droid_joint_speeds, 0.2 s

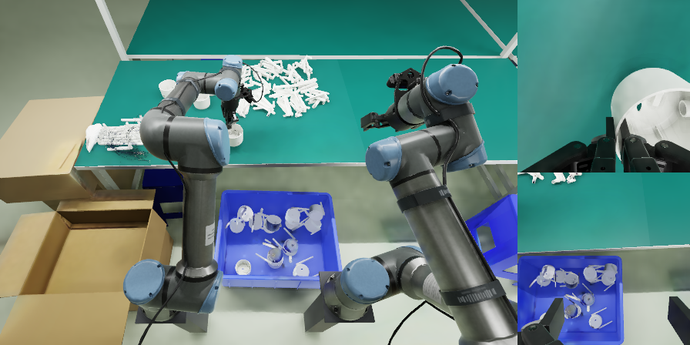R joints -73 -54 -112 -77 83 15, 372 -364 1126, 48 1 -88, -1 -100 -2, 88. L joints -96 -134 -63 -81 96 53, 713 123 783, -14 12 -98, -86 -50 6, 5. Camera -199 -3 1726, 57 -1 -82, -1 -100 1

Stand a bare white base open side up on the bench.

[0.00, 0.00, 0.00, 0.00, 0.00, 0.00, 0.00, 0.00, -0.06, -0.07, 0.14, 0.00, 0.00, 1.00]
